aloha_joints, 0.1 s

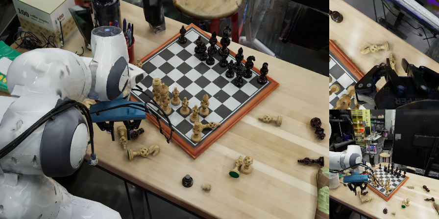R joints 10 -16 6 -155 -3 127 -14, 330 81 48, -17 -12 -98, -52 86 -1, 38. Camera -239 -382 1156, 51 29 -81, 48 -88 -1
[0.183, -0.287, 0.100, -2.700, -0.051, 2.224, -0.237, 0.44]

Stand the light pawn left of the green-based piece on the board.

[0.182, -0.268, 0.089, -2.685, -0.053, 2.233, -0.267, 0.43]
